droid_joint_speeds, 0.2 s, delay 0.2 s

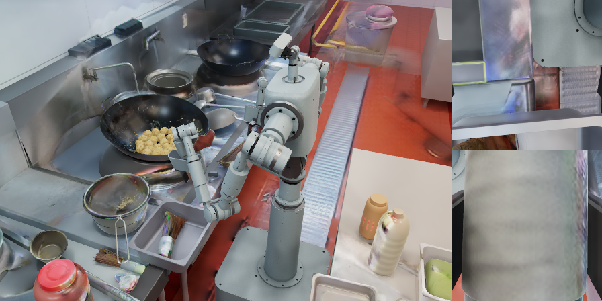R joints 104 -66 -82 -122 51 124 -55, 261 -319 195, 4 31 -95, 97 -24 -4, 53. L joints -113 -93 124 -122 -32 130 35, 372 188 242, -10 -28 -96, -99 4 10, 82. Camera -288 1453 1381, 31 -77 -56, -93 -37 0

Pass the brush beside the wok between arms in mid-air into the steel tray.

[0.52, -0.51, -0.66, 0.37, -0.47, 0.00, 0.20, 0.86, -0.23, -0.38, 0.72, 0.34, 0.18, -0.13, -0.55, 0.06]
